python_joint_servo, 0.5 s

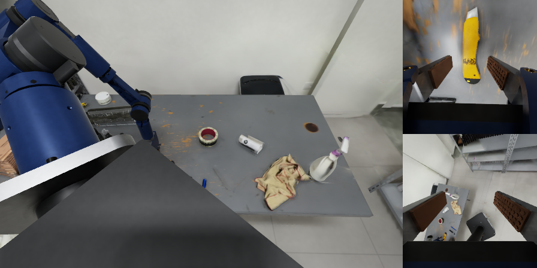R joints 98 -11 -121 -54 -139 -78, 254 -503 769, 59 2 -81, -51 -76 -39, 75. L joints 58 20 -100 111 -29 6, 226 523 56, 0 0 -100, 81 59 0, 60. Torso joints 282. Base. Head 40 52. Camera 6 39 871, 47 41 -78, 65 -76 -1
right.servo_j([1.703, -0.195, -2.112, -0.943, -2.432, -1.359])
right.gripper.move(0.075)
left.servo_j([1.008, 0.343, -1.752, 1.946, -0.504, 0.109])
left.gripper.move(0.060)
torso.move(0.282)
base.move(0.000, 0.000, 0.000)
head.move(0.699, 0.899)

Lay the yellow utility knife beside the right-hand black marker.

left.servo_j([1.019, 0.369, -1.724, 1.961, -0.495, 0.098])
head.move(0.697, 0.900)
